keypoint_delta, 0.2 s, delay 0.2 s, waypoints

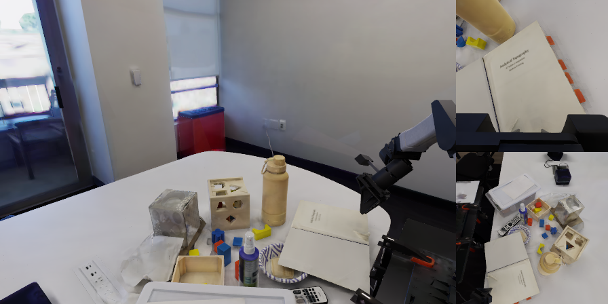R 445 520 754, -59 79 17, 67 37 64, 31. Camera 619, -1 37 93, 100 2 0

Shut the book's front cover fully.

R449494462641567518636532446
